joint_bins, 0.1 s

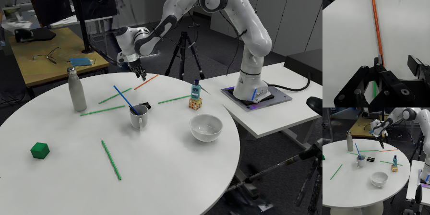R joints -35 40 8 -93 -23 117 -36, 527 -357 74, -31 -16 -94, -37 93 -4, 52. Camera 940 903 772, -33 -75 -57, -92 40 0

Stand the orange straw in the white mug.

129 131 127 131 125 126 125 151
